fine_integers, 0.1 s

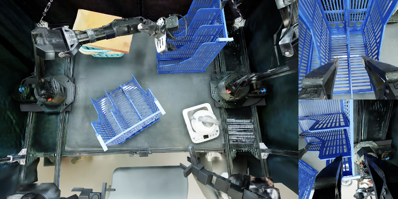R 233 -334 356, -1 -8 -100, 1 -100 8, 37. L 196 -163 166, 0 -77 -64, -100 -1 1, 38. Camera -231 -23 862, 22 -1 -98, -3 -100 1
23284,-33415,35582,30623,152,-110,3727,19618,-16289,16556,17094,-16794,7950,3838

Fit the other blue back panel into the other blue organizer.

23437,-33528,35568,30547,39,-34,3870,19630,-16330,17667,17015,-16762,8210,3866
